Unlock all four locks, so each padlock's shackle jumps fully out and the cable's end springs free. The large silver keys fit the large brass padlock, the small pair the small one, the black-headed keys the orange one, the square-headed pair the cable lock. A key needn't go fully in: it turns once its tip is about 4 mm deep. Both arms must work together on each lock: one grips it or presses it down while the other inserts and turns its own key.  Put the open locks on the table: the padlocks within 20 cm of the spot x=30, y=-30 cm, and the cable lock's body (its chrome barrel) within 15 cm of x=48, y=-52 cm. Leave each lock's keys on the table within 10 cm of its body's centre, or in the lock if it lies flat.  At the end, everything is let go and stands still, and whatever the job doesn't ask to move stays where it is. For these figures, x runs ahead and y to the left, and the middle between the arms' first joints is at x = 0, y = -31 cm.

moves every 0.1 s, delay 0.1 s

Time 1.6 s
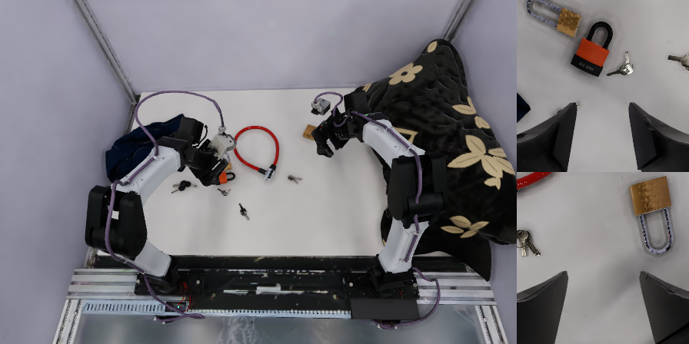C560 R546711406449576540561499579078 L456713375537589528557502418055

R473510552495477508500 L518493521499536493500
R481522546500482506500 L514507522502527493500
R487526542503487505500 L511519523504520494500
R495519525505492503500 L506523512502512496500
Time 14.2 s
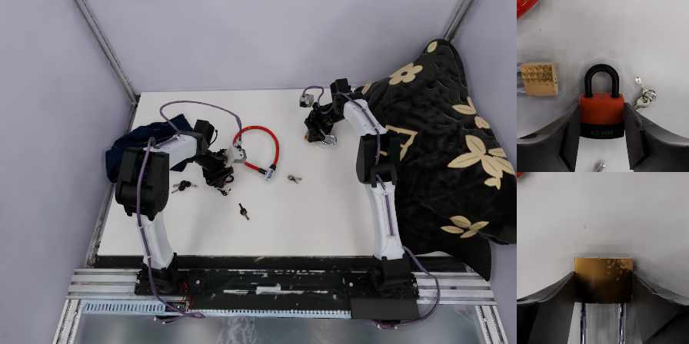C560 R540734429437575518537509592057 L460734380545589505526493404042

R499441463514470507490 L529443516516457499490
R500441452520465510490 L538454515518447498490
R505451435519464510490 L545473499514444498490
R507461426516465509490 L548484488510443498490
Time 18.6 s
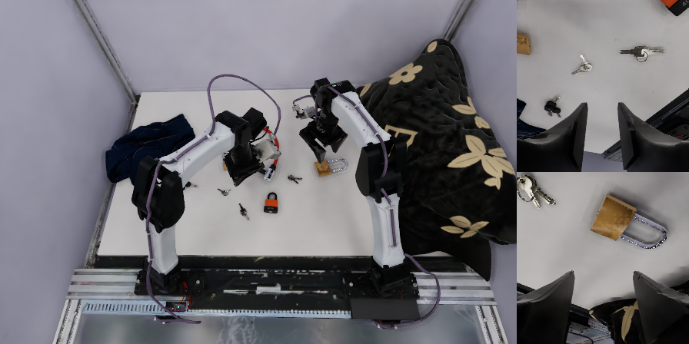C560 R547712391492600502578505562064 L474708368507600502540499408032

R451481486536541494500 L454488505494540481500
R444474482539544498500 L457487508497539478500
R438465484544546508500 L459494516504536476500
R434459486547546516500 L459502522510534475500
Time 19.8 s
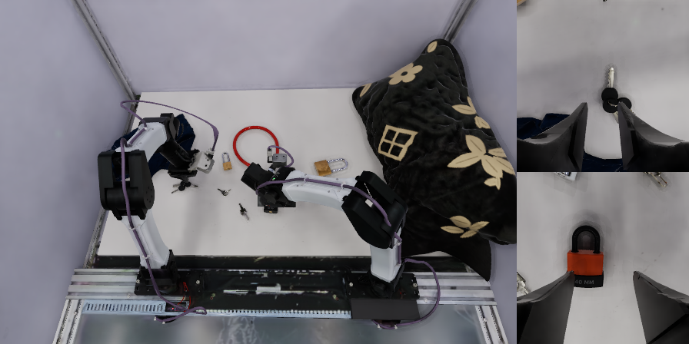C560 R508727358506586550600495496064 L434726378536593492478500402032

R501486510508504502500 L506504493498501494500
R499483512508504503500 L507501494498500494500
R498481513509504503500 L506500495498500495500
R498481513509504503500 L506498496499500495500
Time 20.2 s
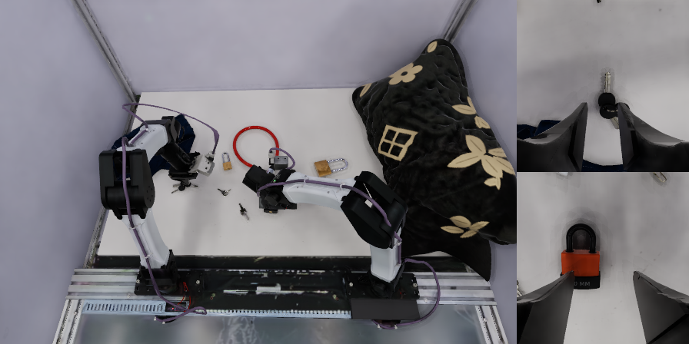C560 R509729358507587550600495496064 L434728377536593490477499403032

R498481513509503503500 L506498496499500495500
R498481513509503503500 L505498496499500495500
R498482513508503503500 L505499496499500495500
R497483510507502503500 L504499496499500496500
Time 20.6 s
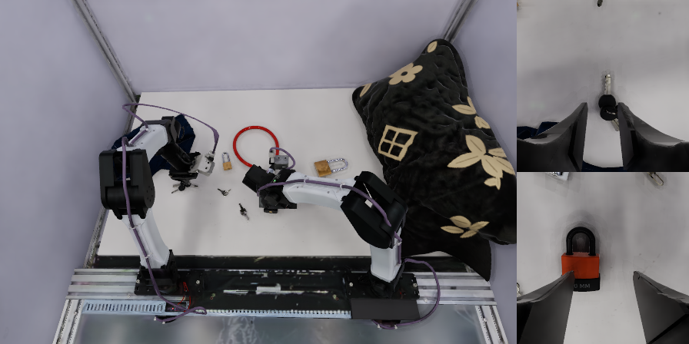C560 R509728359508585551600495494064 L435727377538592490477499403032

R497485507505501503500 L502499497
R497487505504501503500 L500498497
R497492503 L499498498
R498497501 L499499498
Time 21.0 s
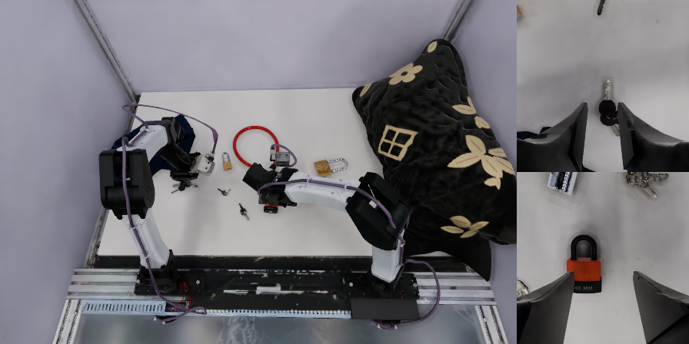C560 R509725361507583556600497492064 L436727377541591490477500403032

L499499498
R498501500
R498501500
R498501500
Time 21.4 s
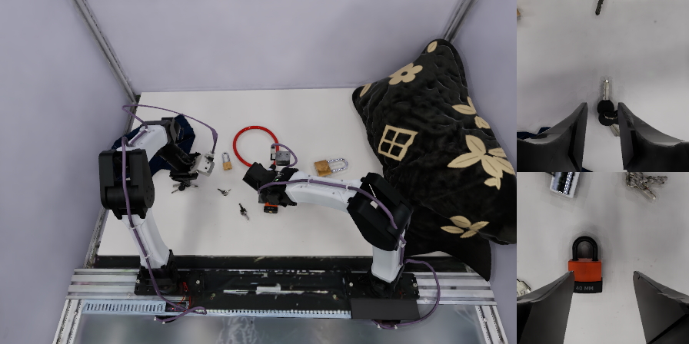C560 R509724361506582557600498492064 L436727376541590489477499403032

hold
R499502499
R500503499
R500503499
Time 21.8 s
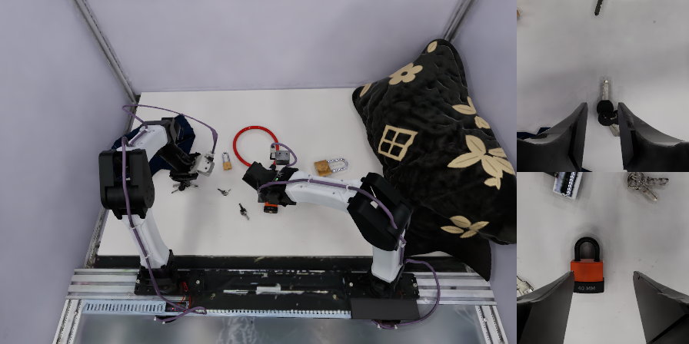C560 R508724361506582557600498492064 L436727376541590489477499403032

R501503499
R498505498 L499499502
R496507497499501499500 L499499503
R491508496 L499502503502500501494
R488511496499502498500 L499505504502500501494
R487513495498501498500 L500507504503500501495
R489514494498501498500 L500508506504500501500
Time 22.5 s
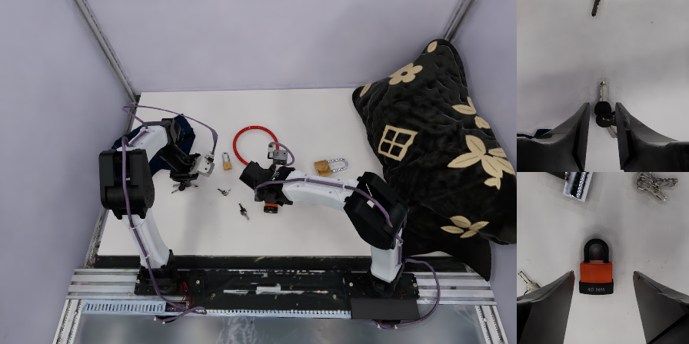C560 R506724362505582557600501491064 L436728376541590489477498403027

R494512496499501498500 L500511508504500501500
R496511498500501499500 L500513509504500501500
R498514499 L499514509504500501500
R498518500 L500515507
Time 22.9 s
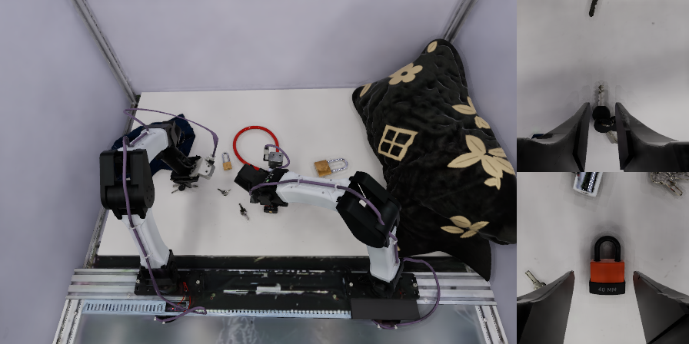C560 R502726361505582557599501490064 L436731375541590489477499403026

R499522499 L500515505501500501500
R502525497 L499514505
R505524496499499497500 L499514504
R508525494499499496500 L499513503
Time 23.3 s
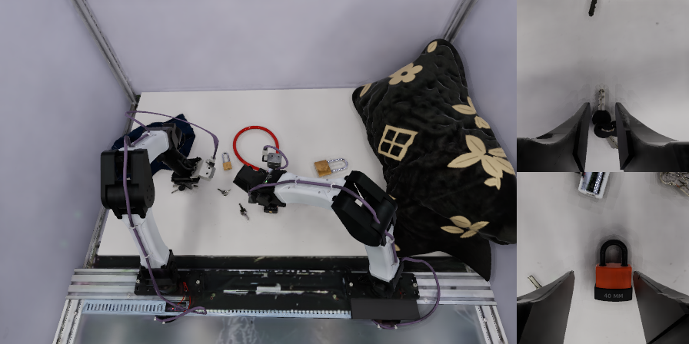C560 R501728362504582557599503490064 L436733375541591490477500403026

R509523493498499495500 L499512502500500500500
R510521492498499494500 L499510503499500500500
R510518493498499494500 L499509504
R509517493498499495500 L500509504
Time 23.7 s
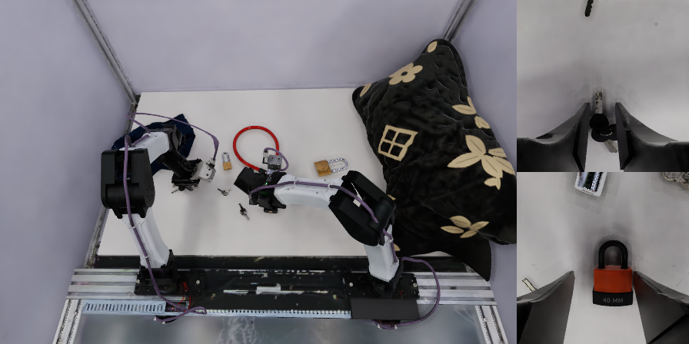C560 R501731362504582557599503490064 L436734374541590490477499403026

R509516493498499495500 L500507505
R509516493498499495500 L500505505
R509516493498499495500 L500505505
R509516493498499495500 L500504506
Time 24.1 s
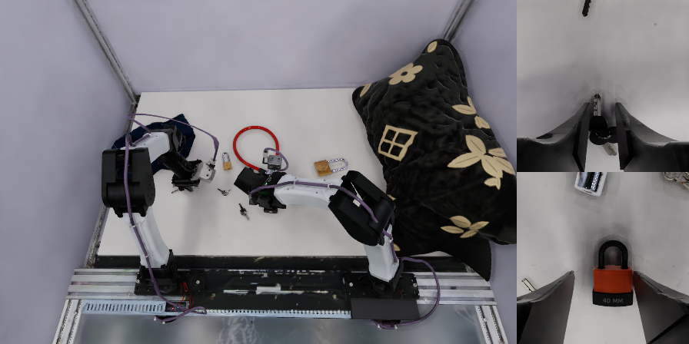C560 R501731362504582557599502490064 L436735374541590488477498403026

R508514493498499495500 L500503506
R505508496499500497500 L500503506
R502502499 L500503505
L500503503
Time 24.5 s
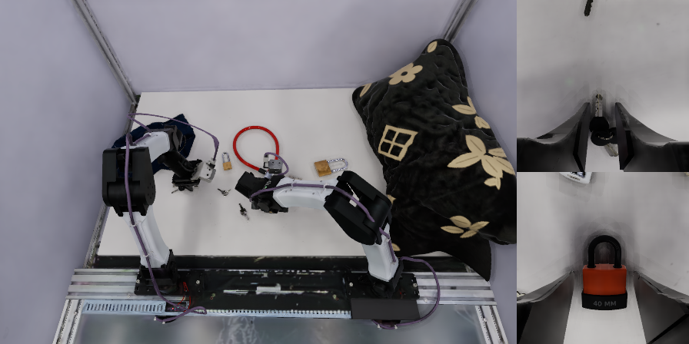C560 R503735360507583555599498490064 L436735375542590488477498403026

L500503502
L500503502
L500503502
L500502502
L500502502
L500502501
L500503501
L500502501
L500503501
L500502501
L500502501
L500501501
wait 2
R500499500500500500460 L500501501501501501474
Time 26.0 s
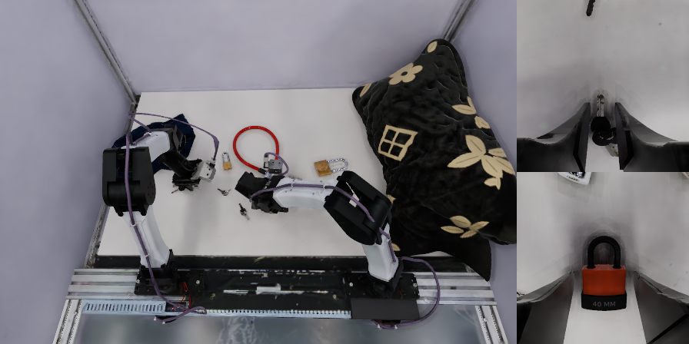C560 R503735360507583556599498490064 L436735375542590488477498403026

R501499500500500500460 L500501501501501501474
R501499500500500499460 L499501498500501501484
R500499500500500500460 L499501497499501501493
R500499500500499500460 L498501497499501501494
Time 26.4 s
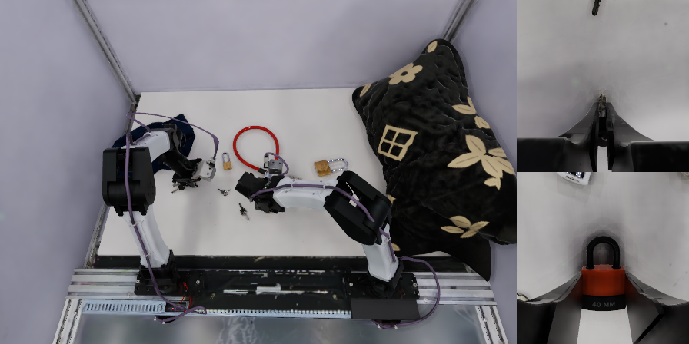C560 R503735360507583556599498490042 L436735376542590490478499403007

R500499500500500500460 L499501497499501501494
L499501497
L499501497
L499501497
L499501497
L499501497
L499501497
L499501497
L499501497
L499501497
L499501497
L499501497
L499498495
L499496494498501501494
R500499499 L502489491497501499494
R501499499 L505482489496501498494
R502497499499500499490 L508468489493496487494
R503495498 L512454490490490476494
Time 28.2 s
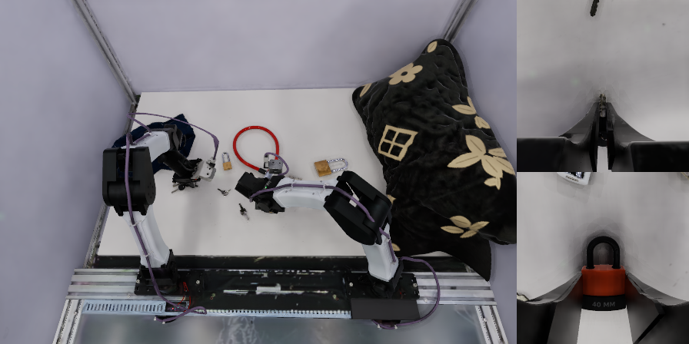C560 R503735360507583556599498490042 L436735376542590489477499403007

R502489497 L516439494489481470494
R500484497498499500490 L519433493488473468494
R497472496496500506490 L531430488486469470494
R490461497495501513490 L540425486485465472494
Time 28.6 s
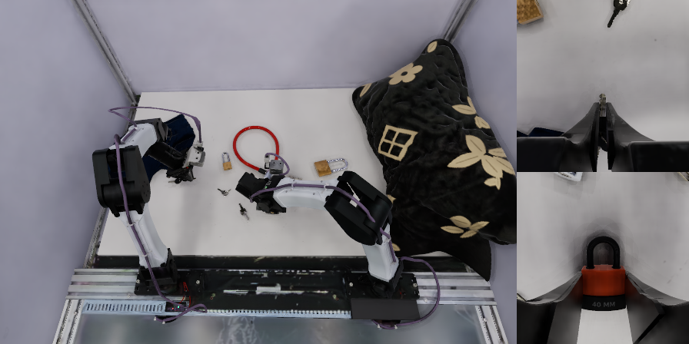C560 R505735359510584554599495490042 L437724377562578492494495400007

R483445501493504527490 L544417491489463476494
R479432507492507538490 L546414493491462479494
R482423516492510547490 L547431494493464482494
R485422518491511552490 L550449496492466482494
